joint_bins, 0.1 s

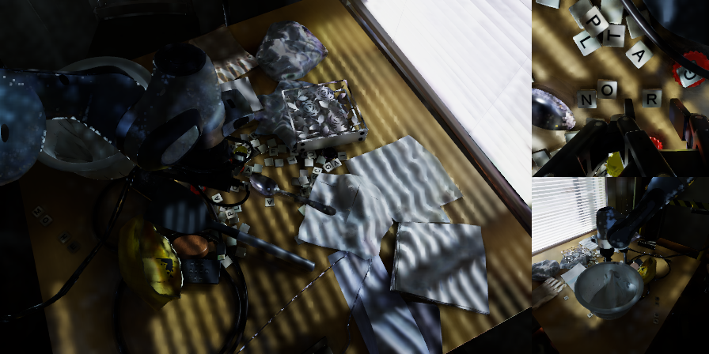R joints -10 48 6 -92 -8 141 -24, 691 -50 21, 2 0 -100, -42 91 -1, 39. Camera 465 -397 768, 34 31 -89, 64 -77 -3

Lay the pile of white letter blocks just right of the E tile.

128 128 128 128 128 128 128 110
